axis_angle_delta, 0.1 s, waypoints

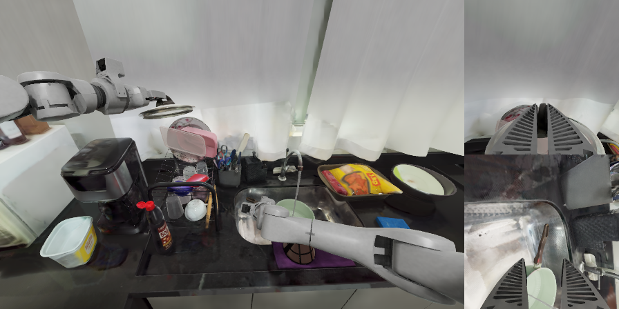R 662 -129 206, 73 -10 -67, 65 -21 73, 72. L 742 262 706, 91 -31 -27, -24 -93 27, 16. Base. Camera 60 25 894, 84 -2 -54, -3 -100 -1

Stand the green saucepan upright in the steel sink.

right position: 0.1 -0.1 1.3; rotation: 0.93 -0.23 -0.27 0.9; gripper: 7.3
left position: 0.0 0.0 0.0; rotation: 0.04 0.72 0.70 0.1; gripper: 0.0
base: -0.1 0.0 -0.1
